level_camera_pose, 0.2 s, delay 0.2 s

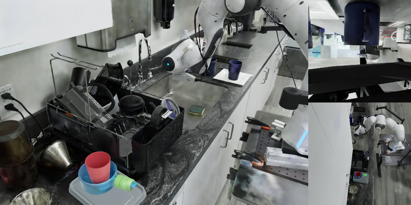R 248 503 1390, 52 26 81, -84 0 54, 41. Camera 776, 0 49 87, 100 -1 0
R562626597552526581416500554041

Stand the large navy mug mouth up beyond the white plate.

done
